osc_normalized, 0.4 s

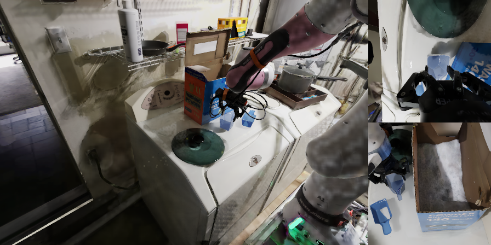R 477 -108 61, 11 0 -99, 96 27 11, 64. Camera 1 537 564, 65 -49 -58, -59 -80 2

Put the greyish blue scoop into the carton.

[-0.017, -0.004, 0.338, 0.000, 0.000, 0.000, 0.47]
